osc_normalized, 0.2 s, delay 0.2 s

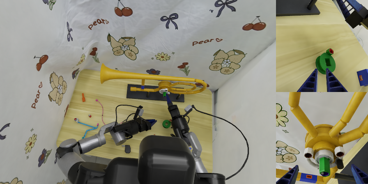R 500 -112 184, 96 26 -10, 0 -34 -94, 80. L 375 -41 88, 48 -78 -41, -49 -62 61, 15. Camera 20 56 1292, 41 2 -91, 7 -100 1

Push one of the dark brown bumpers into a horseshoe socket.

[0.000, 0.000, 0.000, 0.000, 0.000, 0.000, -0.53, -0.105, 0.024, -0.047, 0.178, -0.088, -0.088, 0.56]
